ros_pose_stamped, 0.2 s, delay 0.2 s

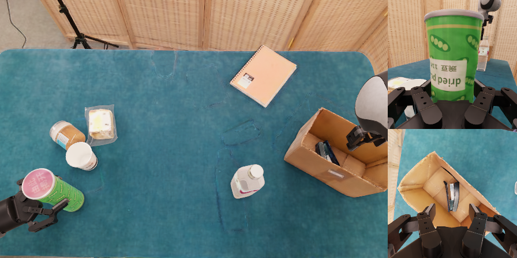R 484 -426 210, -8 -2 -100, -27 96 0, 58. L 315 308 128, 54 -84 -6, -84 -55 5, 57. Camera 232 -39 823, 38 4 -93, 10 -100 0
right_pose: {position: {x: 0.4844, y: -0.4261, z: 0.2098}, orientation: {x: 0.137, y: -0.990, z: 0.004, w: 0.042}}
right_gripper: {position: 0.0581}
left_pose: {position: {x: 0.3152, y: 0.3081, z: 0.1278}, orientation: {x: 0.648, y: -0.333, z: 0.594, w: 0.340}}
left_gripper: {position: 0.0567}

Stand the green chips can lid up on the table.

right_pose: {position: {x: 0.4844, y: -0.4264, z: 0.2098}, orientation: {x: 0.137, y: -0.990, z: 0.005, w: 0.041}}
right_gripper: {position: 0.0583}
left_pose: {position: {x: 0.3281, y: 0.3128, z: 0.1343}, orientation: {x: 0.628, y: -0.324, z: 0.627, w: 0.328}}
left_gripper: {position: 0.0173}
